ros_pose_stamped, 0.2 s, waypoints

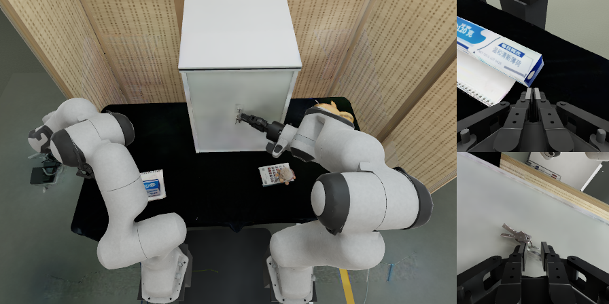R 467 -63 346, 50 87 0, -36 21 91, 20. L 330 575 71, -54 -46 -70, -65 76 0, 4. Camera -194 2 1182, 52 0 -86, 1 -100 1
right_pose: {position: {x: 0.4666, y: -0.0629, z: 0.3460}, orientation: {x: 0.032, y: 0.706, z: 0.629, w: 0.324}}
right_gripper: {position: 0.0197}
left_pose: {position: {x: 0.3300, y: 0.5749, z: 0.0714}, orientation: {x: 0.318, y: -0.867, z: 0.133, w: 0.360}}
left_gripper: {position: 0.0038}

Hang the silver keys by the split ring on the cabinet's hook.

right_pose: {position: {x: 0.4591, y: -0.0794, z: 0.3451}, orientation: {x: 0.029, y: 0.706, z: 0.630, w: 0.322}}
right_gripper: {position: 0.0196}
left_pose: {position: {x: 0.3298, y: 0.5748, z: 0.0714}, orientation: {x: 0.317, y: -0.867, z: 0.133, w: 0.360}}
left_gripper: {position: 0.0036}
